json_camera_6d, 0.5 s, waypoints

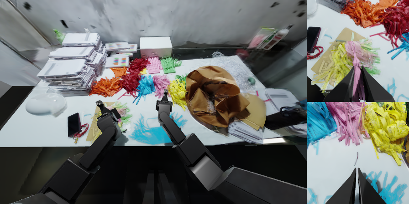R 78 20 635, 11 -7 99, 99 12 -10, 4. L -270 80 551, -36 -7 93, 82 -51 28, 20. Base. Camera 641, 0 -49 -87
{"right": {"position": [0.078, 0.020, 0.635], "rotation": [0.108, -0.990, -0.086, 0.988, 0.116, -0.100], "gripper": 0.004}, "left": {"position": [-0.270, 0.080, 0.551], "rotation": [-0.452, -0.860, -0.237, 0.818, -0.506, 0.275], "gripper": 0.020}, "base": [0.000, 0.000, 0.000]}

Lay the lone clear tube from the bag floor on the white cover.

{"right": {"position": [-0.013, 0.027, 0.658], "rotation": [0.071, -0.995, -0.076, 0.997, 0.074, -0.037], "gripper": 0.000}, "left": {"position": [-0.303, 0.109, 0.581], "rotation": [-0.442, -0.854, -0.273, 0.816, -0.510, 0.274], "gripper": 0.014}, "base": [0.000, 0.001, 0.001]}
